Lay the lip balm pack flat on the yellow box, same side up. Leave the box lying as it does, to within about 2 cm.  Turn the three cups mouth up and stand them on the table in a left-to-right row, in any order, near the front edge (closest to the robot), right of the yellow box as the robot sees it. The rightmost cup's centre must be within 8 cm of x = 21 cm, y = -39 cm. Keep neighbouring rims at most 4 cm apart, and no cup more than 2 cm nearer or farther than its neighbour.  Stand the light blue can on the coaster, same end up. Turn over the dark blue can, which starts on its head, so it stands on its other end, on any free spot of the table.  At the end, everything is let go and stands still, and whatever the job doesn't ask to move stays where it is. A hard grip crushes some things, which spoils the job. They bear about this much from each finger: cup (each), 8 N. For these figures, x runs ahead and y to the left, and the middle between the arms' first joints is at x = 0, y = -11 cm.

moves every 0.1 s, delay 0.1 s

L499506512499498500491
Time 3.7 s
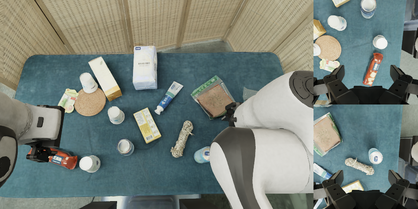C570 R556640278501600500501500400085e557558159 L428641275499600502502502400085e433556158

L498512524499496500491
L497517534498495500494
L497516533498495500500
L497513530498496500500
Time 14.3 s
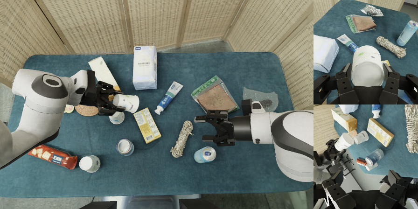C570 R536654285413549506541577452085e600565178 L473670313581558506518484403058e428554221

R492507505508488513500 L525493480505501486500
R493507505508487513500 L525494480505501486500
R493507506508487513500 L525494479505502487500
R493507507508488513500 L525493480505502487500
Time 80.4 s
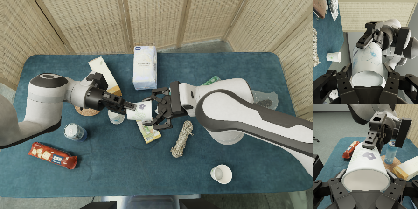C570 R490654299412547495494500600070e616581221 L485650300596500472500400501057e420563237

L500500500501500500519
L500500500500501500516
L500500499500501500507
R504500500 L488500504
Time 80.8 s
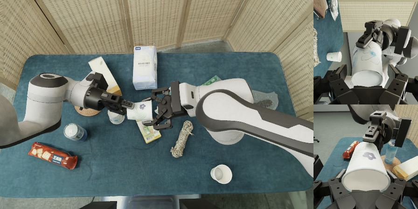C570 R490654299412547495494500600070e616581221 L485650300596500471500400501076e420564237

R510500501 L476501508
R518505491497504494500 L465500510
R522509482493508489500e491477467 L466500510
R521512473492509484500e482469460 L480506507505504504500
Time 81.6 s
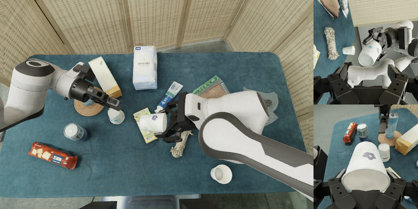C570 R505661288428569500516517597070e607567200 L470656305590519461513402483076e418566240

R521512477492509485500 L493514503513509509500
R522512477492509485500 L495515503513509510500
R522512476491509486500 L495514503512509510500
R523512477491509486500 L494514503513509510500
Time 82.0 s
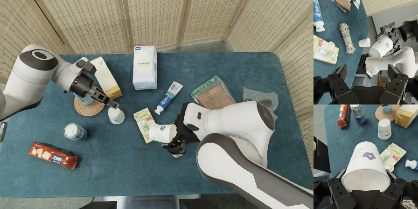C570 R514666278443582499533523592070e598561186 L467662306580539455523410463076e420565240

R522512478492509486500 L494514503513509510500
R521512477492509485500 L494515503513509510500
R521512476491509485500 L495514502512510510500
R522511477491509486500 L494515502512509510500
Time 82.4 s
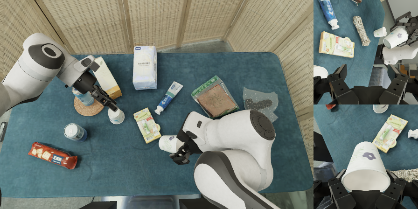C570 R523671269461592495550526583070e590559177 L465668308566558453529422444076e424563238

R522511478491509486500 L494514503513509510500
R521512477492509486500 L494514502513509509500
R521513477492509486500 L495514502513509510500
R521513477492509486500 L495515503513509510500
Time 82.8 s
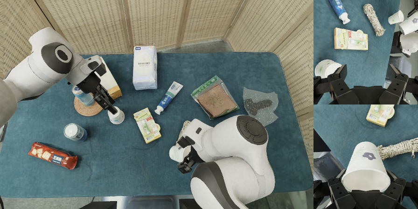C570 R532675260479597487565523572070e584558171 L462674309551575458530439427076e427561235

R521513477491509486500 L495515502513509510500
R520514478491509486500 L495515502512509509500
R520516479491509486500 L494515502513509510500
R520518480491509486500 L495515503513509510500
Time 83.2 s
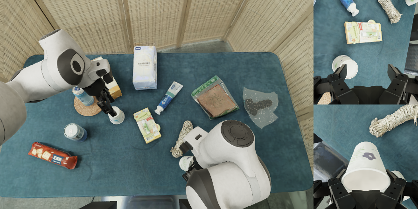C570 R540681251496597477579517559070e578556171 L459680311534588467526458413076e431559231

R519519480491509486500 L496514502513509510500
R515523485491509486500 L495515502513509510500
R512526488491509486500 L494515502513509510500
R505528495492508488500 L496513501512508509500
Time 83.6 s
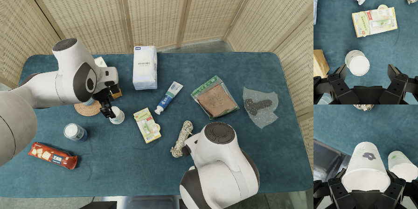C570 R547690244512593464589506546070e569552183 L457686312516597482518479404076e433557227

R501526499494506490500 L497511501510507508500
R498520501495505493500 L497509501508506506500
R499516499497503497500 L498507501506504505500
R499513500 L499506501505503504500
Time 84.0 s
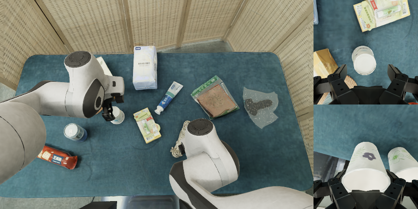C570 R547698245519588457592499540070e560549200 L456690313506600492511491401076e435556225

R500512498 L500505500504502503500
R500510497 L500504500503502502500
R499509498 L499503500503502502500
R499509498 L499503500503502502500
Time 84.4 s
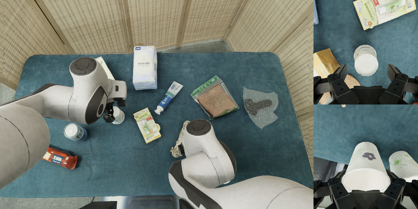C570 R548702245519588457592499540070e557549205 L456692313502600496508496400076e435556225

R499509498 L500503499503501502500
R500509498 L499503500503501502500
R500506498
R500503498
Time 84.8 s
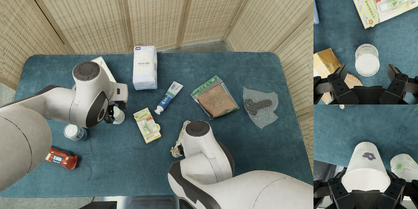C570 R548705245519588457592499540070e556550208 L456693313500600500506500400076e435556225

hold
hold
R499501498
R499501498
hold
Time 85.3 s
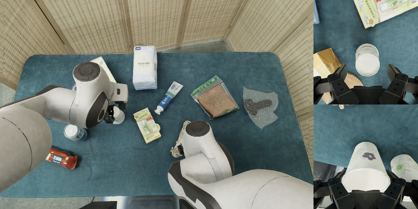C570 R547705244519588457592500539070e555550209 L456693313500600500506500400076e435556225

hold
hold
hold
R500500500500500500510 L500503500
R500500500500500500510 L500506500
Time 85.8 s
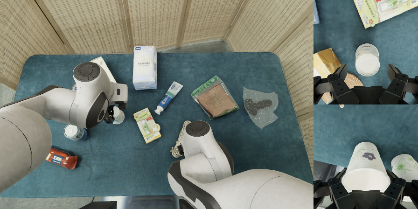C570 R547705244519588457592500539072e555550209 L456693313500600500506500400076e435556225

R500500500500500500508 L501508500
L501508500
L501507501
L500506501
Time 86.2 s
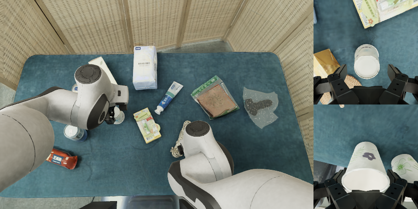C570 R547705244519588457592500539080e555550209 L456695313500600500506500400076e436557227

R500497501 L500507501500500500481
R500494502 L500508501500500500481
R499492502 L501507501500500500485
R500492501 L501507501500500500494
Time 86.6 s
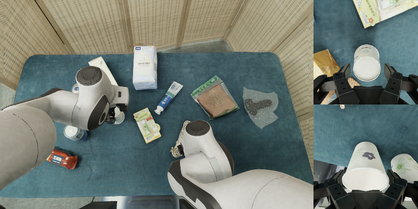C570 R547703245518588457592500539080e556550208 L456698313500600500506500400057e436558229

R500492501 L500507501
R500493501 L500507501
R500492502 L500507501
R500493501 L501505501
